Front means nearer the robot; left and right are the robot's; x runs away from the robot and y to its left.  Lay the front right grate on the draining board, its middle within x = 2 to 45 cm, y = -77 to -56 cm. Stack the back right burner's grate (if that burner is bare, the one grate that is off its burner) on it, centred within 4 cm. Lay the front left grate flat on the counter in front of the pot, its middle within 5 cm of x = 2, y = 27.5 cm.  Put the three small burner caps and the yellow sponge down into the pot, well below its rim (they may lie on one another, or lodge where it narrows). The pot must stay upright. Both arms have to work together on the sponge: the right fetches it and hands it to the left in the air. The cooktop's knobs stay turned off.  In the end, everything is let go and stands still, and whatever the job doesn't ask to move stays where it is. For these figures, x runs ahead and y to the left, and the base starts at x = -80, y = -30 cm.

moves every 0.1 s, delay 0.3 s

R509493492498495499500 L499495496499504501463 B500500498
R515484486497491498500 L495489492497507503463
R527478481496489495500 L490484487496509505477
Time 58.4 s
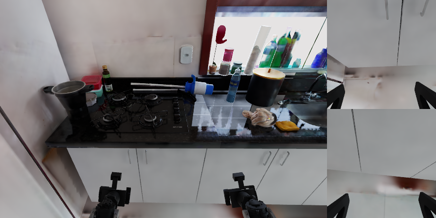C534 R588689358507563578599484504089e584656207 L446690361494562578599513498089e450657209 E500533

R530478481496489494500 L485479487496510506500
R516485488497492497500 L488486492498506505500
R515485487497492497500 L489487492498507505500
R516483484496490498500 L495484489496510504500
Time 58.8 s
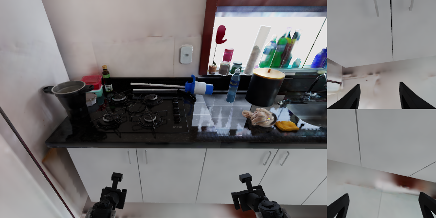C534 R596683352499567574596481519089e597653203 L447686357502566575598514484051e443656208 E500533

R510487487497492498500 L492490491496507504500
R520486488497493496500 L484484493498506506500
R517482484496490497500 L491481491497509505500
R510487487497492498500 L494487493498507504500
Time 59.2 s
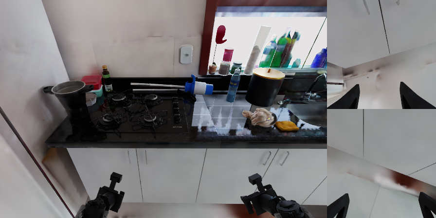C534 R603678346493571570593479531089e613647200 L446681352508570571594518472051e430653206 E500533

R519486487498493496500 L489484493498507505500
R516483484496490497500 L492481490496510505500
R520483479495487496500 L490480487495512506500
R529480482496488495500 L485476490496511506500
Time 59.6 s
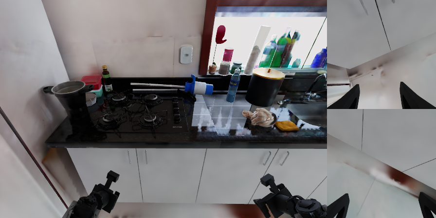C534 R610673342489574567589477540089e628639197 L445676349512573568590521462051e417648206 E500533

R527480484495488495500 L487477490496511506500
R523482483495488495500 L489476491496512506500
R523483484495488496500 L491476491496512506500
R524485483495488496500e535454498 L488475492496512506500
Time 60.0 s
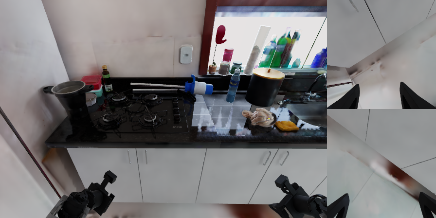C534 R620665334481579558579477557089e643626195 L442670343519579559581522445051e401639208 E500533

R526485485495488496500e533454499 L488474493497512506500
R528486485494488495500 L489475493497512506500
R530487486494488495500 L490475493496512506500e463456515
R527488487494488496500 L490475493496512506500e465454516
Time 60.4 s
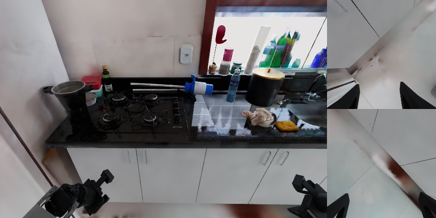C534 R629658328475583550566477571089e656610194 L440662338524584549568521430051e386626212 E500533

R528489487494489496500 L488472494497512507500
R529489489494489496500 L488471496497512507500
R529489490495489496500 L489472496497512506500
R530489491495489496500 L490473496497512505500
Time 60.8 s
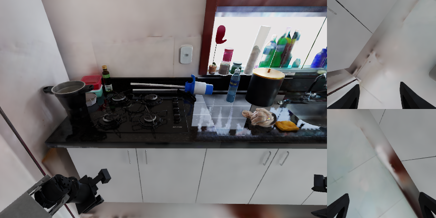C534 R642651323473588539551479583089e665595194 L439655333526589538553519418051e374611217 E500533

R530489492495489496500 L490473497497512506500
R530489493494490496500 L490472497497512506500
R531488494495490497500 L489470499498512506500
R531487495495489497500e503493510 L489470500498512506500
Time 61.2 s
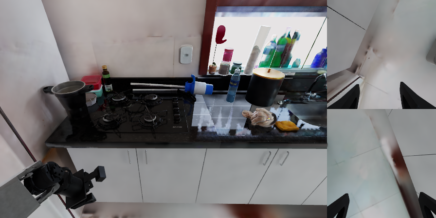C534 R654645320472592528535482592089e669587196 L437646329527593526537515408051e366597223 E500533

R531487495495490496500e503494510 L489471500498512506500
R530485498497490497500 L490471500497511505500
R530484497496489497500 L490471500497511505500
R532484496496489496500 L491470501498512505500
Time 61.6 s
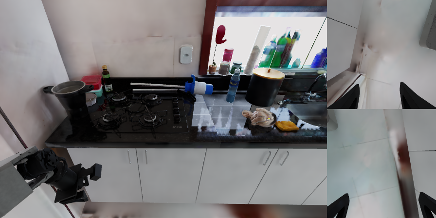C534 R667640317473595516519489598089e671581200 L434637326525596514518510402051e362587227 E500533

R528486497496490496500 L491472502499510505500
R523490497496492497500 L491476503499508504500
R518492497497494498500 L493482502499507503500
R509496498498497499500 L495489503500504502500e497487504
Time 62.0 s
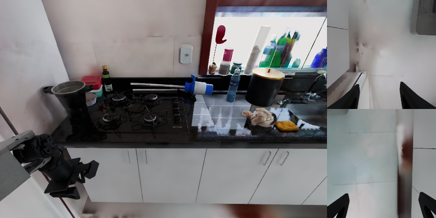C534 R680633315476597507503493600089e672576204 L432627324521598504500504400051e362583232 E500533

R506498498499498500500 L496490502500503501500e496486503
R507497498499497500500 L494486501500503502500
R509497497498497500500 L493484504501503502500
R506496499499497499500 L496489503501502502500
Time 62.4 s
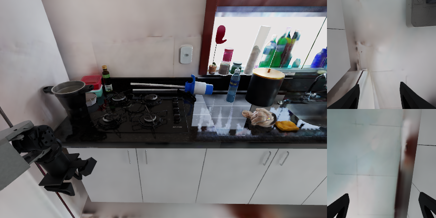C534 R686631314479598502495497600089e673573207 L432625323518598498491500400051e362581234 E500533

R504497500 L496492502501502502500
R504498499499498500500 L496492501500502501500e497488501
R506499498498498500500e501493504 L497492501500502501500e497486502
R505497499499498500500 L495489502501502501500
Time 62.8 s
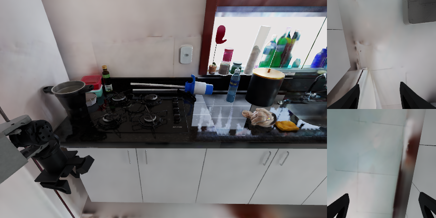C534 R689629313480598500491498600089e674571208 L430621323516599498488500401051e361578235 E500533

L494487505
L496492503
R499502499 L498497502
R499502500 L499498501
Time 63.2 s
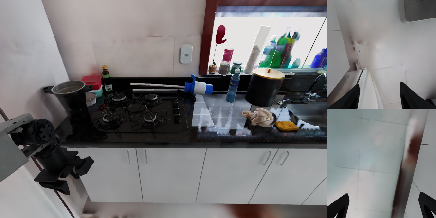C534 R692628313481598498488500599089e674570209 L430619323515599497484499401051e361576236 E500533

L499498501
hold
B505500500
B510500500
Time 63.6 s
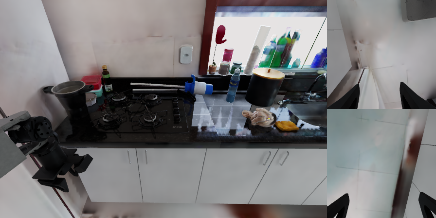C534 R692628313481598498489500599089e674570209 L429619323515599497484499401051e361576236 E500533

B514501500
B518501501
B519501501
B520502500
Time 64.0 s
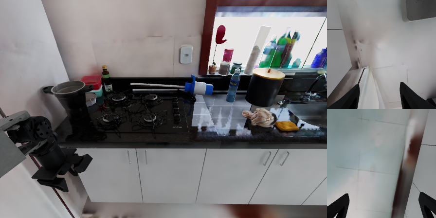C534 R692628314480598498489500599089e674570210 L429618324515599497484499401051e361576237 E500533

B520502500
B519502500
B519502500
B519502500
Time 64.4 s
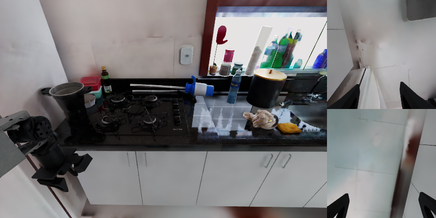C533 R692628319480598498487500599089e675569215 L429618326515599497486500401051e362575237 E500533

B519502500
B519502500
B520502500
B519502500
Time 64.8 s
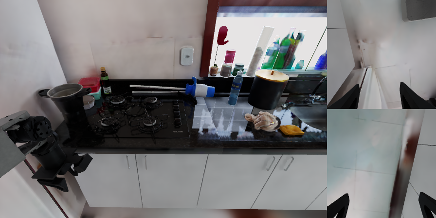C533 R691633320480598498487500599089e675574216 L429623327515599497486500401051e361580239 E500533

B520502500
B519502500
B519502500
B519502500
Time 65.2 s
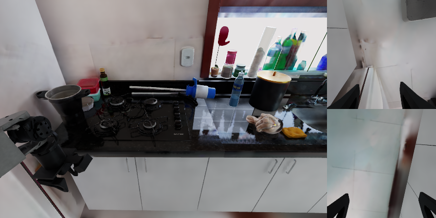C534 R684631315480598498488500599089e668572211 L422621322515599497485500401051e354578234 E500533

B519502500
B520502500
B520502500
B520502500
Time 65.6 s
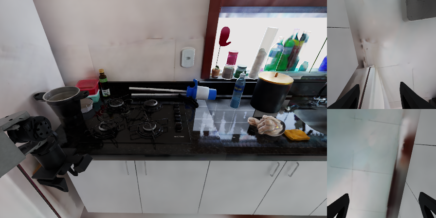C533 R690628316480598498488500599089e673569212 L428618324515599497485500401051e360575236 E500533

B519502500
B519503500
B519503500
B519503500
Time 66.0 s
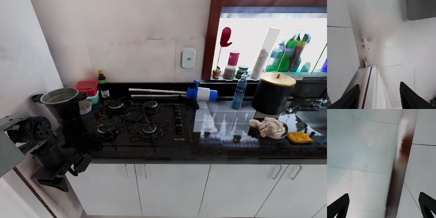C534 R694631318480598498488500599089e677573214 L431621326515599497485500401051e364578238 E500533

B519502500
B519502500
B519502500
B520502500
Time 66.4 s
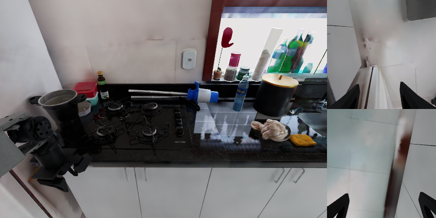C533 R689629318480598498488500599089e672570214 L426619327515599497485500401051e358576239 E500533

B520502500
B520502500
B520502500
B519502500
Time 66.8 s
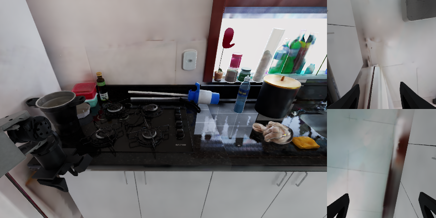C533 R689627317480598498488500599089e672568214 L426617326515599497485500401051e358574238 E500533

B519502500
B519502500
B519502500
B519502500
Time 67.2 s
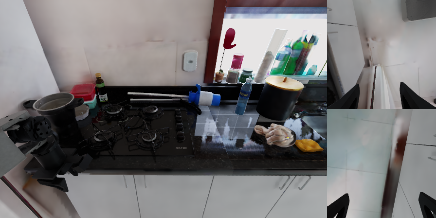C533 R690629317480598497487500599089e674570213 L428619323515599497486500401051e360576234 E500533

B519502500
B519502500
B519502500
B520502500
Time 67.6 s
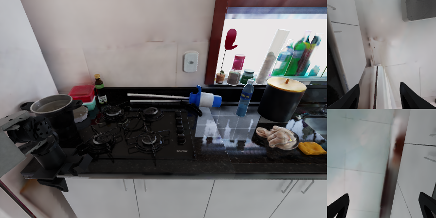C532 R690627317480598498488500599089e674568214 L428617325515599497485500401051e360574237 E500533

B520502500
B520503500
B519503500
B519503500
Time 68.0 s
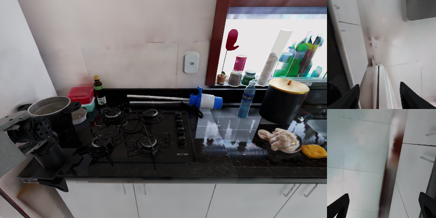C533 R689628316480598498488500599089e672569213 L427618326515599497485500401051e358575238 E500533

B519502500
B519502500
B519502500
B519502500
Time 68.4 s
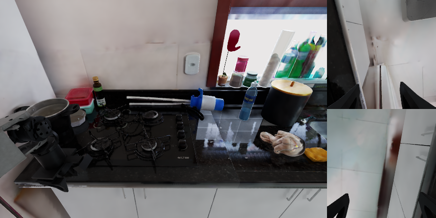C533 R690629320480598497487500599089e674570216 L428619327515599497486500401051e360576238 E500533

B519502500
B520502500
B520502500
B520502500
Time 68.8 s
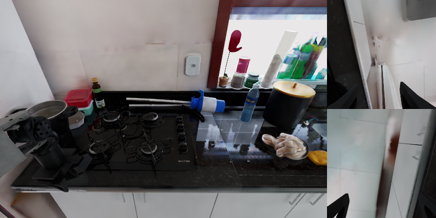C533 R690631313480598497487500599089e674572210 L428621320515599497486500401051e361578232 E500533

B519502500
B519502500
B519502500
B519502500
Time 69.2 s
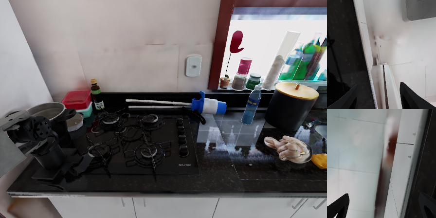C533 R693632314480598498488500599089e676573211 L431622324515599497485500401051e363579236 E500533

B519502500
B519502500
B519502500
B520502500
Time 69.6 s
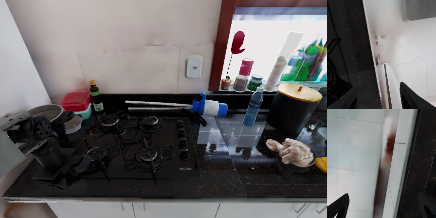C533 R690627318480598497487500599089e674568214 L427617325515599497486500401051e360574236 E500533

B520502500
B520503500
B519503500
B519503500
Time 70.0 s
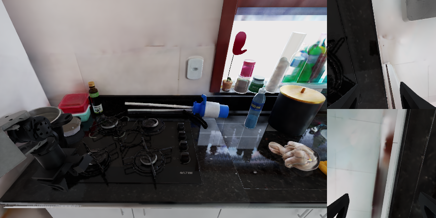C533 R689629317480598498488500599089e672571213 L427619326515599497485500401051e358576238 E500533

B519502500
B519502500
B519502500
B519502500
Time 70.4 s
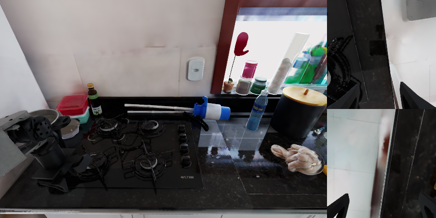C533 R688629313480598497487500599089e672570209 L425619320515599497486500401051e358576231 E500533

B519502500
B520502500
B520502500
B520502500
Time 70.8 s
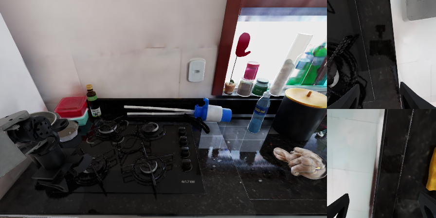C533 R691630318480598497487500599089e675571214 L428620325515599497486500401051e361577237 E500533

B520502500
B519502500
B519502500
B519502500
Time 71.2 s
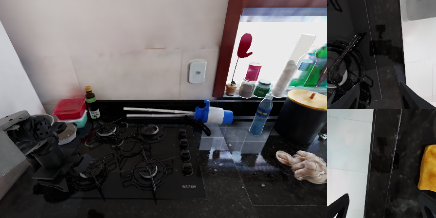C534 R691629320480598497486500599089e676570216 L429619324515599498487500401051e362576234 E500533

B519502500
B519502500
B519502500
B519502500
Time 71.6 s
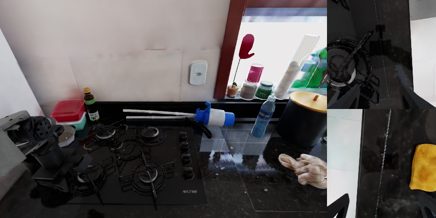C533 R692630312480598498488500599089e675571209 L430620322515599497485500401051e361577234 E500533

B519502500
B520503500
B520503500
B520503500
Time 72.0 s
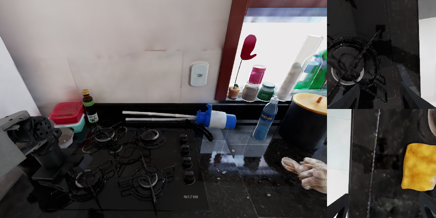C533 R691628320480598498487500599089e675570217 L429618327515599497486500401051e361575239 E500533

B519502500
B519502500
B519502500
B519502500
